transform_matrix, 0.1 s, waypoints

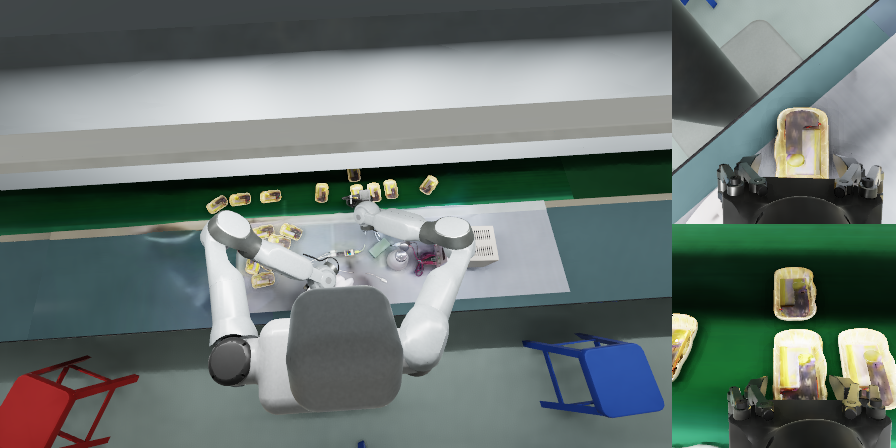R 632 -157 8, 57 4 -82, 6 -100 0, 72. L 183 51 23, -17 14 -98, 65 76 -1, 82. Camera 53 -32 1374, 32 -1 -95, -6 -100 -1
right matrix: 0.817 0.059 0.574 0.632 0.046 -0.998 0.036 -0.157 0.575 -0.003 -0.818 0.008; gripper: 0.072
left matrix: -0.739 0.652 -0.170 0.183 0.637 0.759 0.137 0.051 0.218 -0.007 -0.976 0.023; gripper: 0.082

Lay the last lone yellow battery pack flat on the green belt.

right matrix: 0.817 0.062 0.573 0.632 0.048 -0.998 0.040 -0.157 0.574 -0.005 -0.819 0.008; gripper: 0.073
left matrix: -0.740 0.655 -0.156 0.188 0.640 0.756 0.136 0.053 0.207 0.001 -0.978 0.019
